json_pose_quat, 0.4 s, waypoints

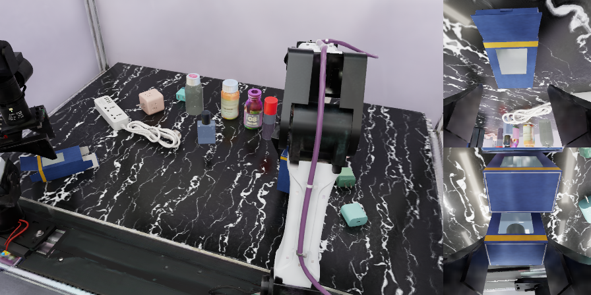R 344 -226 110, 19 -1 -98, -4 -100 0, 62. L 188 349 82, 3 -5 -100, 70 71 -1, 86. Camera -305 -324 651, 72 31 -63, 40 -92 0
{"right": {"position": [0.344, -0.226, 0.110], "rotation": [0.004, 0.995, -0.018, 0.096], "gripper": 0.062}, "left": {"position": [0.188, 0.349, 0.082], "rotation": [0.022, 0.378, 0.925, -0.017], "gripper": 0.086}}

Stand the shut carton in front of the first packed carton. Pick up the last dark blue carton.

{"right": {"gripper": 0.056}, "left": {"position": [0.170, 0.364, 0.082], "rotation": [0.031, 0.369, 0.928, -0.022]}}
